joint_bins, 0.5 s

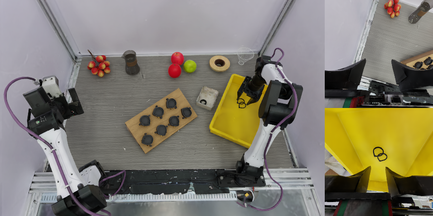R joints -15 118 91 -56 -4 17, 379 -388 59, 12 3 -99, -53 -84 -9, 50. L joints 30 52 60 -49 12 6, 235 406 253, 75 19 -63, 29 -96 5, 84. Camera -173 15 951, 50 1 -87, -1 -100 -2

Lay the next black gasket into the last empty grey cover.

128 132 124 136 128 128 151 128 128 128 128 128 128 255
